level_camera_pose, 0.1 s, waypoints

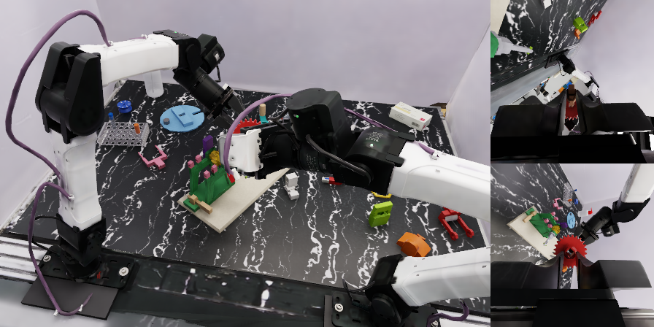R 12 442 524, -74 38 56, -7 -87 50, 26. L 3 490 623, 76 56 -34, 65 -66 37, 20. Camera 716, 0 69 72, 100 0 0
R503610381426538556493413550026 L501622406576556466565434537020

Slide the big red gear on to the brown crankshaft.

R503610382427537557494413549000 L501622406576555466565433537000
